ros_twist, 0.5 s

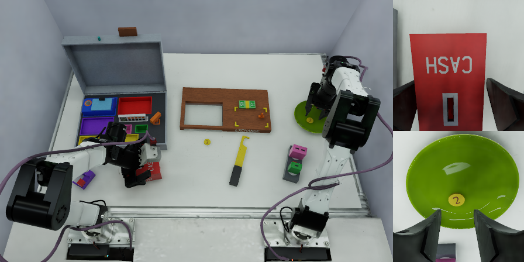R 437 -441 48, 16 -6 -98, -34 -94 0, 44. L 203 196 36, 10 -59 -80, -98 -20 2, 88. Camera -166 6 976, 49 0 -87, 1 -100 0

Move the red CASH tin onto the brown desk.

right_twist: {linear: {x: 0.000, y: 0.000, z: 0.000}, angular: {x: 0.00, y: 0.00, z: 0.00}}
right_gripper: {position: 0.044}
left_twist: {linear: {x: 0.000, y: -0.001, z: 0.000}, angular: {x: 0.00, y: 0.00, z: 0.00}}
left_gripper: {position: 0.059}
